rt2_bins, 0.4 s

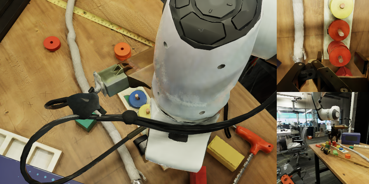R 611 149 52, 0 0 -100, -95 32 0, 56. Camera 777 203 560, -36 -29 -88, -66 75 2

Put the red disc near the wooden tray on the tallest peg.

0 128 128 129 128 128 128 80
